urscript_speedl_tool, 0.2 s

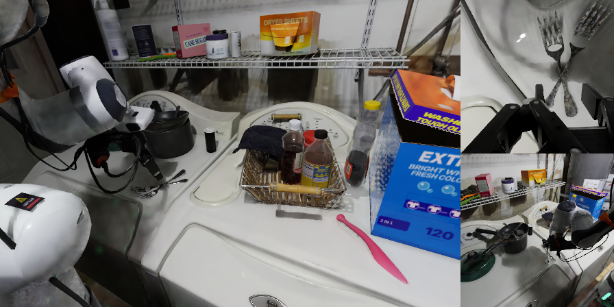R -253 392 574, 21 96 16, -58 -1 82, 43. Camera 452, -4 51 86, 100 7 0

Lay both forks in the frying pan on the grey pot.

speedl(in_tool([-0.002, 0.003, 0.051, 0.04, 0.02, 0.00]), a=5)
rq_move(165)
